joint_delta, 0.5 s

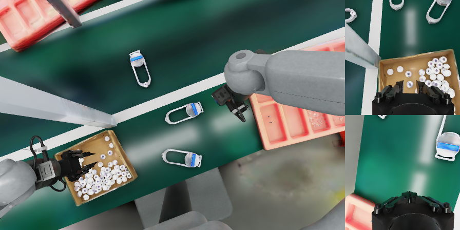R joints 63 34 -130 110 27 -21 -57, 303 -332 65, -22 -6 -97, 94 24 -23, 4. L joints -65 -37 128 -121 -52 22 26, 314 182 107, 0 -34 -94, -100 0 0, 29. Camera 280 -111 871, 10 -2 -99, -35 -94 -2

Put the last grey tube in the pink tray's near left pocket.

R732368234508413565435498 L500500500500500500500501
